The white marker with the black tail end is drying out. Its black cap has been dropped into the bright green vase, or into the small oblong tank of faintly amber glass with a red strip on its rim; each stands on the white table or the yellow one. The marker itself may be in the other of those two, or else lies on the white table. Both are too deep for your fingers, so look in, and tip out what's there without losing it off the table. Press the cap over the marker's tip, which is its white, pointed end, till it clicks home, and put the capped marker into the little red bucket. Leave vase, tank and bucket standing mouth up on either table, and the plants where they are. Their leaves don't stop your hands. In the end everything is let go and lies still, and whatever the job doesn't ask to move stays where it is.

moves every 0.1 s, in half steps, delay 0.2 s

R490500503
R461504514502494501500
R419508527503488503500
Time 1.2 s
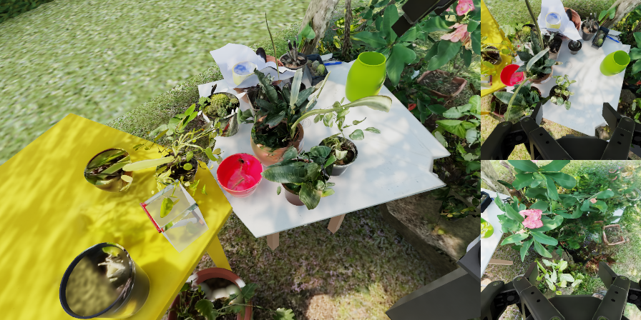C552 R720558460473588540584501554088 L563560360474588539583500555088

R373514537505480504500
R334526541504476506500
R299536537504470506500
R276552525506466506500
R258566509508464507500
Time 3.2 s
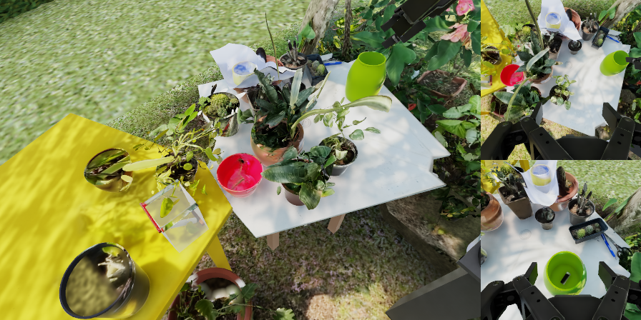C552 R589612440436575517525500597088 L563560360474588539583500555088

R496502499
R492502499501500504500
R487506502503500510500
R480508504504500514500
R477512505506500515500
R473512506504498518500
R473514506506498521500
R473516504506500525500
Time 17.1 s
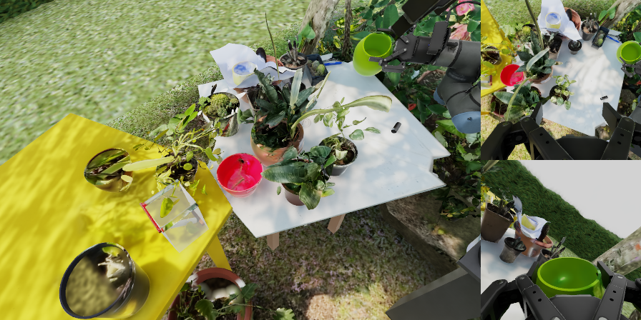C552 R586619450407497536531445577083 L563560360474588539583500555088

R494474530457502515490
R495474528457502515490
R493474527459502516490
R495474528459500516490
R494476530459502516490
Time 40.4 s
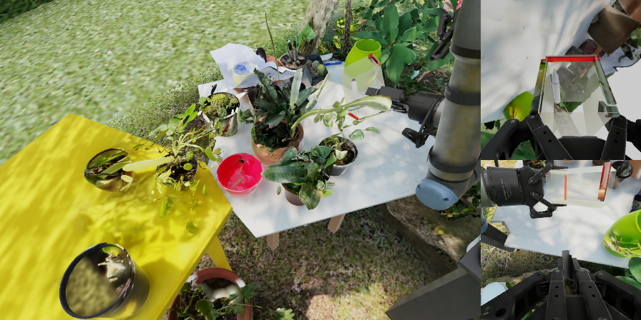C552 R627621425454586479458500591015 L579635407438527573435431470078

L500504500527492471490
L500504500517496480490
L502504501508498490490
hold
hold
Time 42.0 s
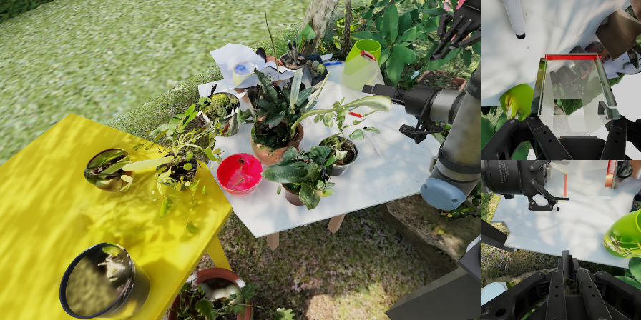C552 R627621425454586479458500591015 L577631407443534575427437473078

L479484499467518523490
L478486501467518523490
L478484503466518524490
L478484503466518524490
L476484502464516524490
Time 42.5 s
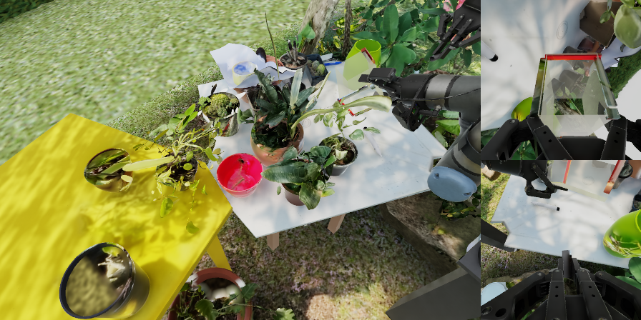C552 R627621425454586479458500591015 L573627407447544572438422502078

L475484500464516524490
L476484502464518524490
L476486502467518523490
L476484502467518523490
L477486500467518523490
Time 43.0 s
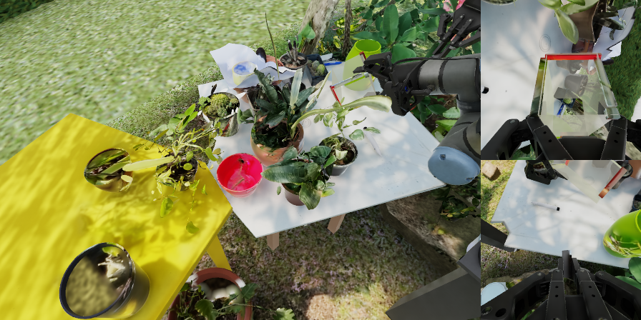C552 R627621425454586479458500591015 L568624408447554566456416533078

L478484501464518524490
L476486502464518524490
L476484502466518524490
L476484502467518523490
L478484501466518524490
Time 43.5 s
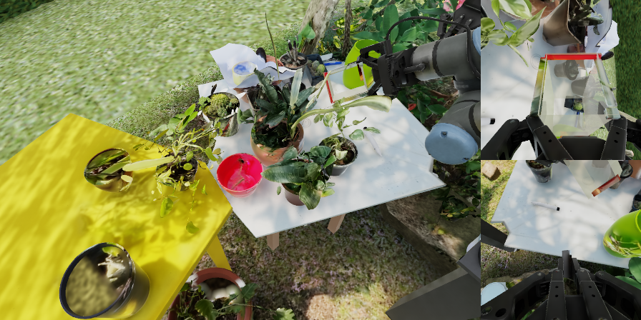C552 R627621425454586479458500591015 L563621408445561557478423560078

L478484503464518524490
L478486503464518524490
L476484502465518522490
L477484500467518523490
L476482502467518523490
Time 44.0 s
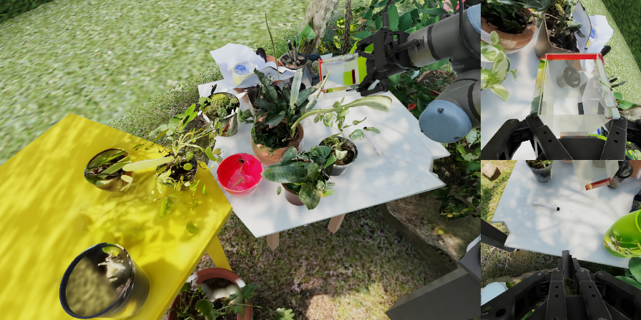C552 R627621425454586479458500591015 L558618408441565548501441581078

L478484503466518524490
L476486502464518524490
L477488500464518524490
L476486502465518522490
L478486503465518522490
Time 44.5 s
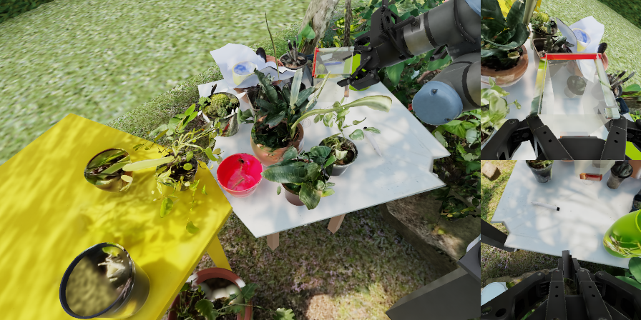C552 R627621425454586479458500591015 L552614408435566539522467592078

L476486502465518522490
L476488502464518524490
L485492501478510516490
L493496502492504506490
hold
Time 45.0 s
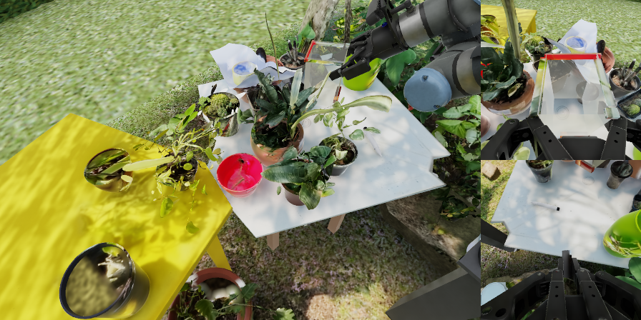C552 R627621425454586479458500591015 L547611408429563531538498592078

hold
hold
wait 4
L499518504
L497562508
L497614508
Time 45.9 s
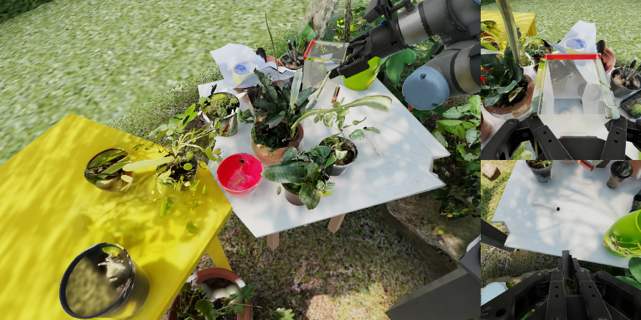C552 R627621425454586479458500591015 L547610408428563530539500592078

L503646499
L509640492
L510600491
L506548494
L503512497
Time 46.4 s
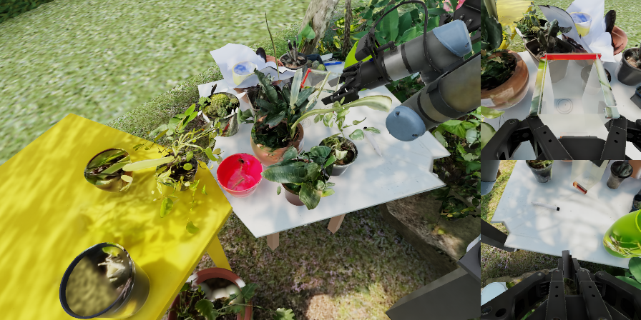C552 R627621425454586479458500591015 L547635409428563530539500592078

hold
hold
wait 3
L500500500500500500514
L500500500500500500510
L500500500500500500510
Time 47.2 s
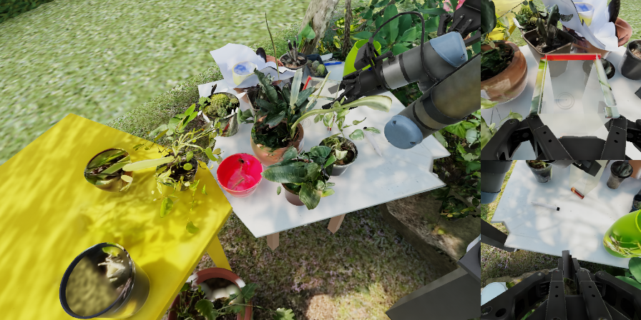C552 R627621425454586479458500591015 L547639408428563530539500592078

L500500500500500500506
hold
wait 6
L534474486
L569448471
L593432462497492490500
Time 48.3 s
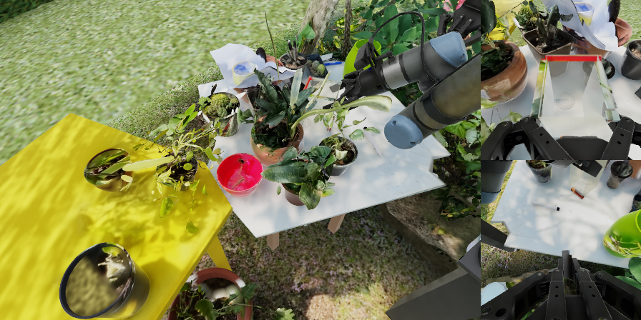C552 R627621425454586479458500591015 L548638408428563530539500592087

L589436463494484481500
L587438462493476472500
L584438463493474470500
L586438464491474470500
L586438464491474470500
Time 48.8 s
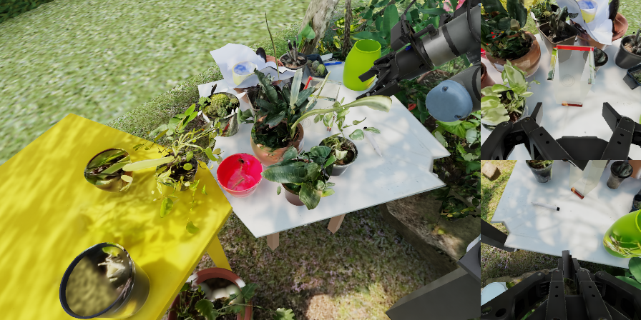C552 R627621425454586479458500591015 L567625400434572520529499596087

L554460478494484481500
L522482493499492491500
hold
hold
hold
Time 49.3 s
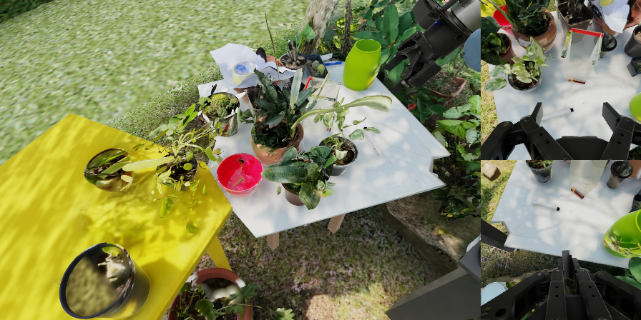C552 R627621425454586479458500591015 L580616394445583508515500599087

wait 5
L499504502501496498500
L499510502502488494500
L497516503505482491500
L497522503506476489500
L496526505506470487500
L498528506505464487500
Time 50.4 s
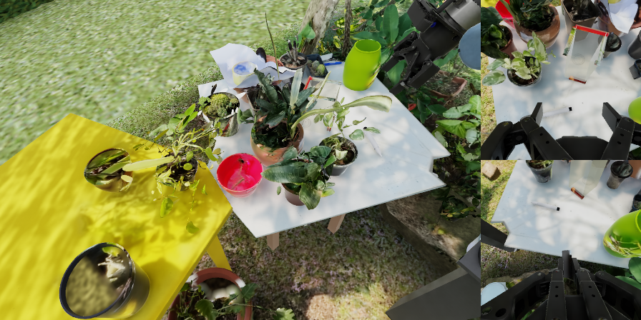C552 R627621425454586479458500591015 L580618395447585506507498600087

L496532505505458485500
L497534503505454485500
L497536501507450485500
L499536502505446487500
L500538500502444488500
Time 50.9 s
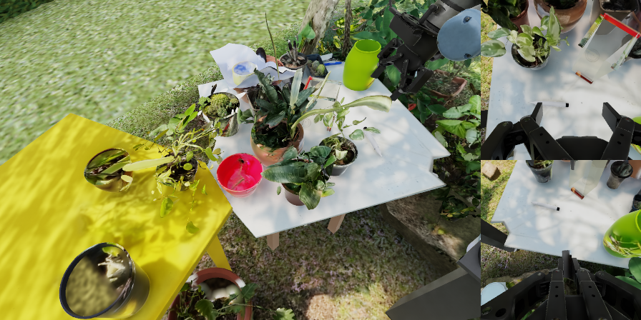C552 R627621425454586479458500591015 L579625396457590494475495597087

L498538499500440487500
L499538496499440489500
L502536494498438493500
L504534493496438494500
L504532493493436496500
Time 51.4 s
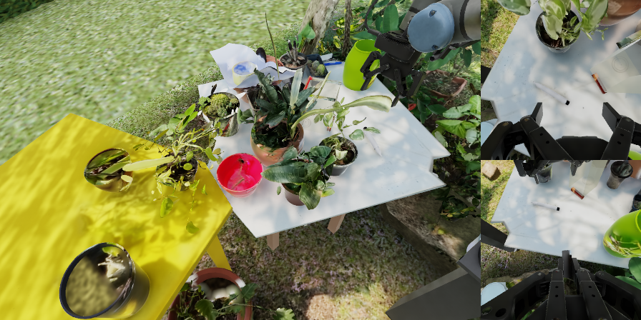C552 R627621425454586479458500591015 L579633395473594479434498575087

L503530492492438497500
L505528491490440499500
L506524489489444501500
L505522491489446501500
L505518491489450502500
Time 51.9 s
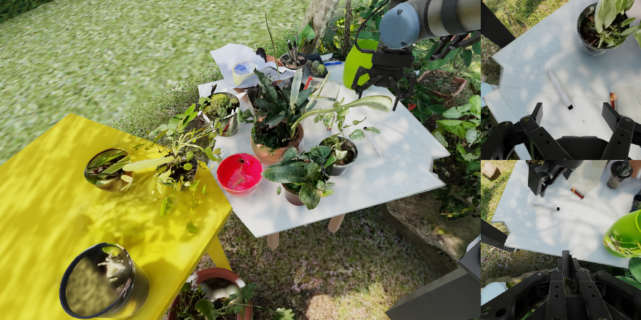C552 R627621425454586479458500591015 L580640394489592464406503534087

L505516491488456504500
L505512491488462504500
L504510493489468502500
L504508495490472503500
L503506497493480502500
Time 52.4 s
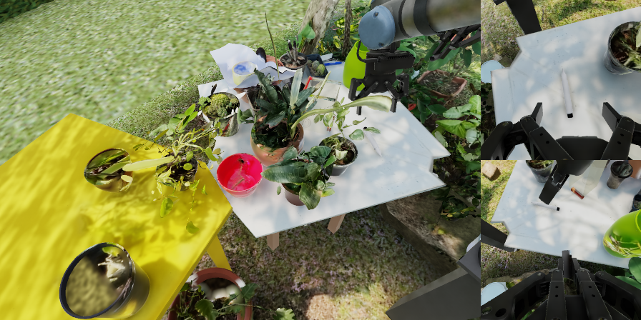C552 R627621425454586479458500591015 L581644391502589454400502498087

L501504498495488503500
hold
hold
hold
hold
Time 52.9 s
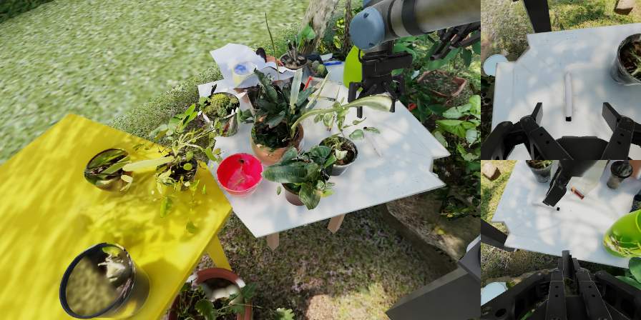C552 R627621425454586479458500591015 L581645391507586450401500486087

hold
L501538496
L505604485
L508628477
L504582482
L500524494
hold
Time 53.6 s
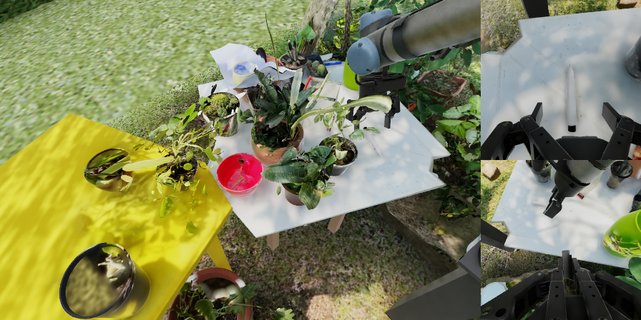C552 R627621425454586479458500591015 L582660389507586450401500486087

hold
hold
L501500498500500500460
L501500498500500500460
L501500498500500500460
L499500502502500501460
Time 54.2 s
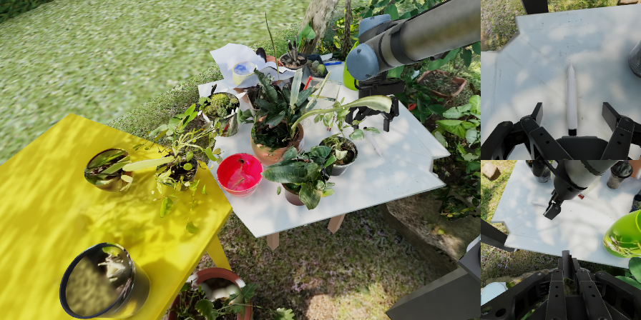C552 R627621425454586479458500591015 L582662388507586450401500486079

L499500502502500501460
L500500500500500500460
L500498500500500500466
L500498500500500500481
L499500502500500500486
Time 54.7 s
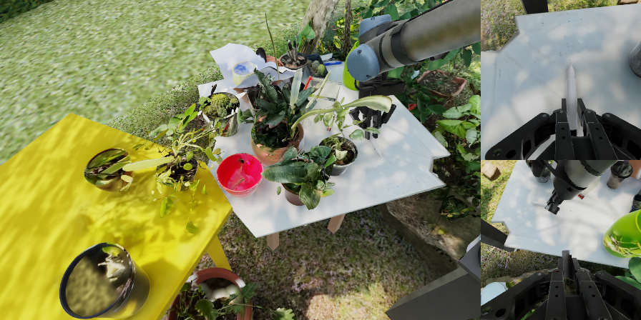C552 R627621425454586479458500591015 L582662388507586450401500486016

L500500500500500500486
L500500500500500500486
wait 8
R496496499500504500490 L499488502
R493494496500508500490 L501476504500496500490
R490490492500512500490 L500466506
R491490490500512500490 L499466508500494500490
R492490491500512500490 L499466508
